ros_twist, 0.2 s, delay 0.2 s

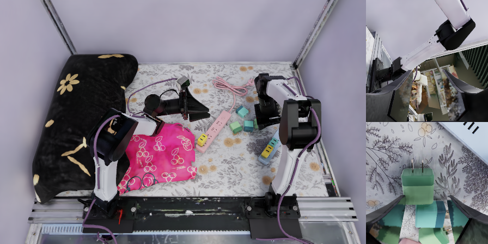R 366 -319 43, -6 -34 -94, -100 4 5, 58. L 292 -57 249, 1 -98 19, -11 19 98, 43. Camera -178 19 964, 51 1 -86, 0 -100 -1

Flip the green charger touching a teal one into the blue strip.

right_twist: {linear: {x: -0.002, y: -0.001, z: -0.005}, angular: {x: 0.02, y: 0.00, z: -0.01}}
right_gripper: {position: 0.059}
left_twist: {linear: {x: 0.000, y: 0.000, z: 0.000}, angular: {x: 0.00, y: 0.00, z: 0.00}}
left_gripper: {position: 0.044}
